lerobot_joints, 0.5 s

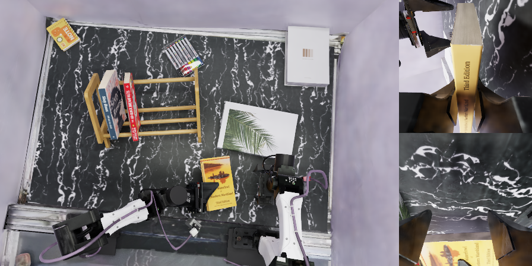R joints -4 78 46 -58 -3 81, 198 -275 55, -1 4 -100, -100 -9 0, 82. L joints -65 100 40 32 19 97, 177 -118 83, 7 -89 -45, -9 44 -89, 19. Camera 212 -69 1231, 13 1 -99, 8 -100 0
{"right_j1.pos": -3.6, "right_j2.pos": 78.1, "right_j3.pos": 45.6, "right_j4.pos": -58.2, "right_j5.pos": -2.6, "right_j6.pos": 81.1, "right_grip.pos": 87, "left_j1.pos": -64.6, "left_j2.pos": 99.7, "left_j3.pos": 39.7, "left_j4.pos": 31.9, "left_j5.pos": 18.8, "left_j6.pos": 96.7, "left_grip.pos": 20}

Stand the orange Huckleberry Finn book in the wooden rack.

{"right_j1.pos": -3.6, "right_j2.pos": 78.1, "right_j3.pos": 45.6, "right_j4.pos": -58.2, "right_j5.pos": -2.6, "right_j6.pos": 81.1, "right_grip.pos": 86, "left_j1.pos": -64.6, "left_j2.pos": 99.8, "left_j3.pos": 39.7, "left_j4.pos": 36.4, "left_j5.pos": 18.8, "left_j6.pos": 97.2, "left_grip.pos": 0}
